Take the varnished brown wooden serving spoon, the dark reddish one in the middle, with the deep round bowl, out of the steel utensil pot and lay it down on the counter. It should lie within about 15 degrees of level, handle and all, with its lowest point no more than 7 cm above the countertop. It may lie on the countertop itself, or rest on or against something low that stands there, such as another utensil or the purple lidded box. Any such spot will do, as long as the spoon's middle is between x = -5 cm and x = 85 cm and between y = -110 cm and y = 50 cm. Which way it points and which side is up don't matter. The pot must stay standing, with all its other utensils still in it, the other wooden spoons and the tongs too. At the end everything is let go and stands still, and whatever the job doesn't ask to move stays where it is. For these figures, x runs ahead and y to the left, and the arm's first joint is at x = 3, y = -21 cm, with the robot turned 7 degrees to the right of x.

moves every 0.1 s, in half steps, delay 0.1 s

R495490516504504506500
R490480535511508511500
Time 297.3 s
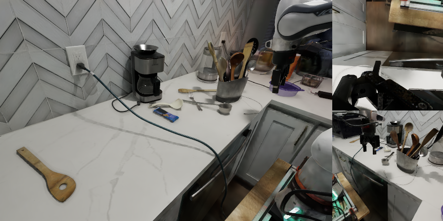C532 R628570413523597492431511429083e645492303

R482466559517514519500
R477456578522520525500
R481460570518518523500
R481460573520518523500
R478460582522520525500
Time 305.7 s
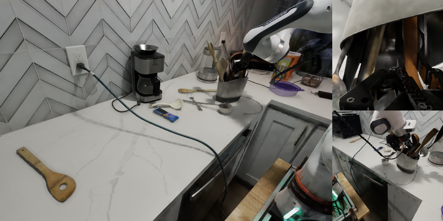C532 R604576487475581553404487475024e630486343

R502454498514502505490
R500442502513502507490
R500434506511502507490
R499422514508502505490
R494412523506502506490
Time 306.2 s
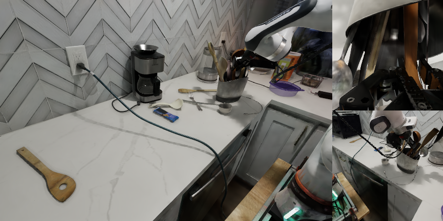C532 R606570489476578558404489475024e631486342

R488404527503502508490
R484402529499502508490
R486384535499502508490
R487368541497502508490
R489360545497502508490
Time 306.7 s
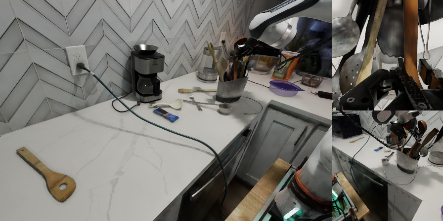C532 R607554495476576560404490474024e631486342

R489358549496504506490
R489382547496504504490
R489406543496504504490
R488444531496504502490
R487470521496506504490
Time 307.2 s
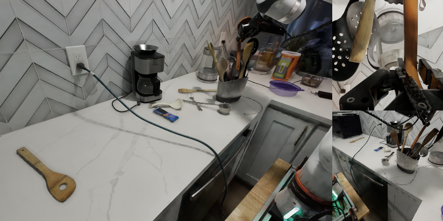C532 R607532502474576560404489473024e630486344

R487486511496506504490
R486490505496504506490
R488490501496504506490
R488488501496504506490
R490488499496502506490
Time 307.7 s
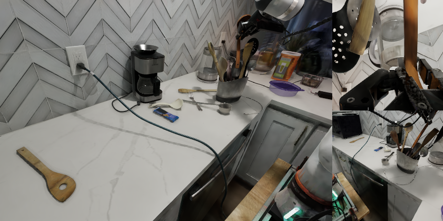C532 R607530504475576560404489474023e628487346

R490492501
R492496501
R492500501
R492502501
R494502500
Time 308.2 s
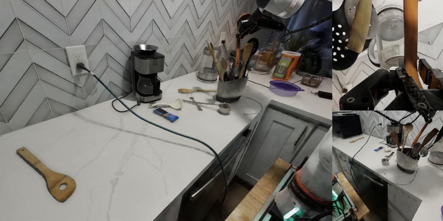C532 R606529504475577559404487475023e628487346

hold
hold
hold
hold
R492498476497492492490
R483498453495486486490
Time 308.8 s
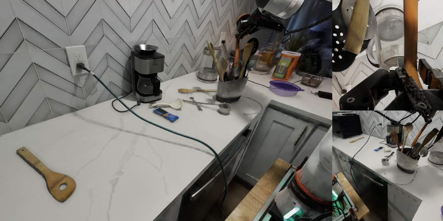C532 R605529504474577559404486475023e628487346

R473498428490478479490
R467496406488474475490
R471494404488474477490
R473496396488474477490
R474504392488474477490
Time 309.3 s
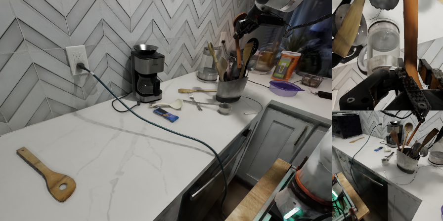C532 R599529494477583550407495464023e630486343

R477508397488474477490
R475512396488474475490
R473514394488472473490
R475514401490474475490
R475516399490472475490
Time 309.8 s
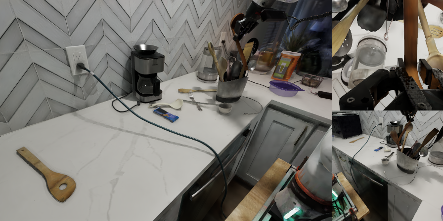C532 R593530478482591538413503451023e633486336

R477518397490470475490
R481518405490472475490
R479522403490472475490
R479526403490472473490
R480528409492474474490
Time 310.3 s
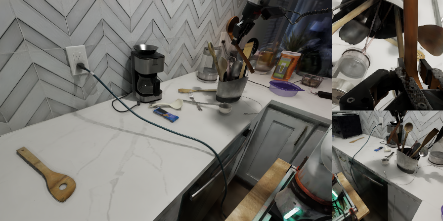C532 R586533463489596527423509436023e635486332

R480534409492472474490
R482538409492472472490
R484540413492472474490
R482546417492474474490
R484554419494474474490
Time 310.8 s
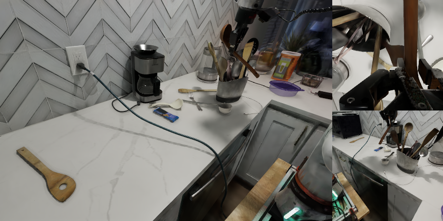C532 R579539448499598517436513424023e635486329

R484560421494474474490
R494546440497480480490
R494548442497480480490
R494550442496478478490
R490560437496474476490
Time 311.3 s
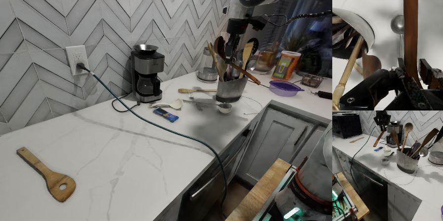C532 R574549436509599511448514416023e635486328

R494548448499478480490
R493554450497478480490
R493558450496478478490
R490568449494476476490
R493554460497480480490
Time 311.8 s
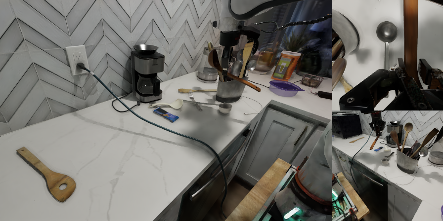C532 R569559426518598506460513409023e634485328

R491558463496478478490
R492562465496476478490
R487572459494474474490
R492558468497480480490
R490562471496478478490
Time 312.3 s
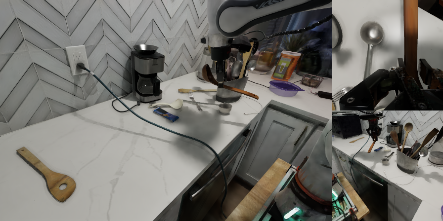C532 R565571418528596503473510404023e630485330

R490564471496476478490
R488574467494474476490
R492558474497478480490
R490562477497478480490
R488566475496476478490
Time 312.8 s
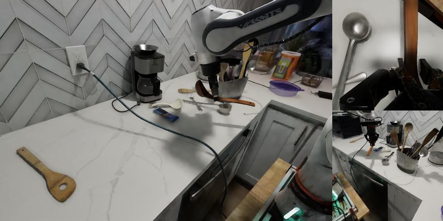C532 R561583411538592500485506401023e623486335

R484574471494474476490
R488560479497478482490
R489564481497478482490
R489566483497478484490
R491556489499480486490
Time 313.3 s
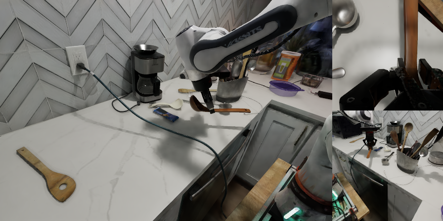C532 R557595404548588499497501400023e614487339

R492558495501482490490
R492556503504486494490
R494550506504488498490
R499544508504490500490
R501538510506492500490
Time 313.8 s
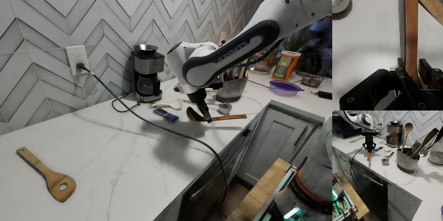C532 R555605402554584499503497400023e608489343

R503532508506492502490
R503530508506494502490
R503524508508494501490
R505522508508494501490
R505522508508494501490
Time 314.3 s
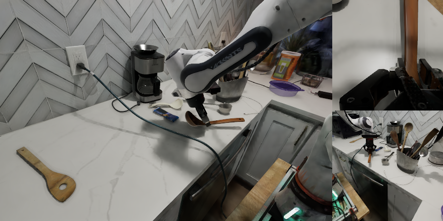C532 R555610402554584499504496400023e605490345

R505524508508496501490
R504522506508496503490
R505516508508496503490
R505512508508496503490
R507508508508496501490
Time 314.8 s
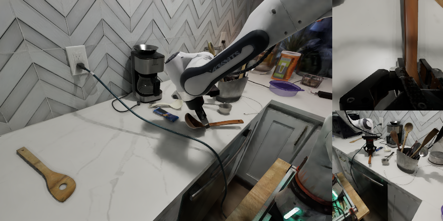C532 R555612402554584499504496400023e604490346

R507506508508496501490
R507506508508496501490
R506506504508498501490
R504502502
R504498500
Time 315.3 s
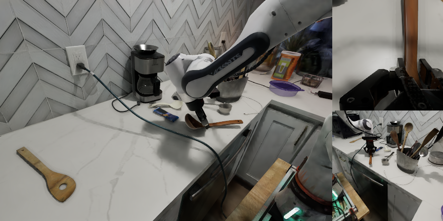C532 R555614403554584502506499400023e604490346

R504494500
R504494500
R504494500
R502496500
hold
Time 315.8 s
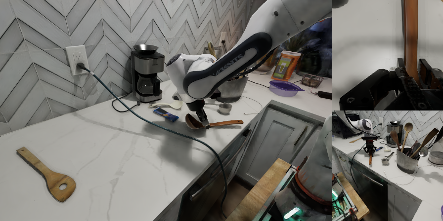C532 R556613403554584503506500400023e604490345

hold
R498500500498500500532
R498502500498500500532
R498500500498500500532
R498500500498500500523
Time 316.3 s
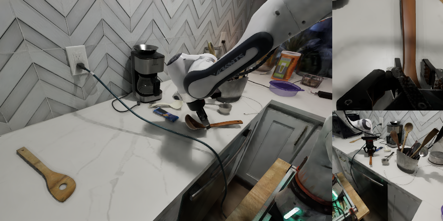C532 R556613403554584503506500400036e605490345

R498500500498500500514
hold
hold
hold
hold
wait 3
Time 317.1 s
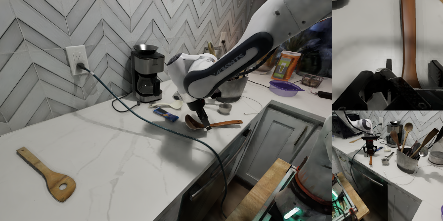C532 R556613403554584503506500400055e605490345

hold
R498472498
R498444498
R502402498
R506368496
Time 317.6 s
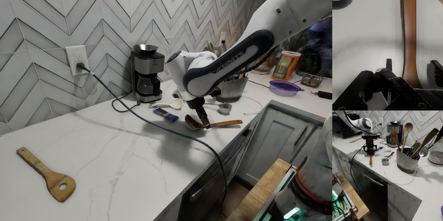C532 R555610403553585503506500400055e606489344

R505370492
R507386489
R507428487
R507464487
R507488489
